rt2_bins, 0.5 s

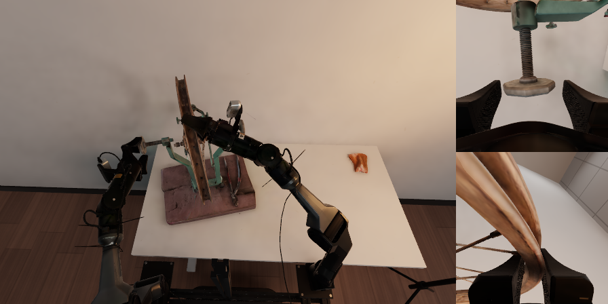R 322 109 595, 38 88 28, -44 -10 89, 16. L 387 297 404, 96 -18 -21, -21 4 -98, 74. Camera -93 33 1041, 57 -4 -82, -9 -100 -2

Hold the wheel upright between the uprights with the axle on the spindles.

0 132 130 129 130 129 128 255 128 128 128 128 128 128 70
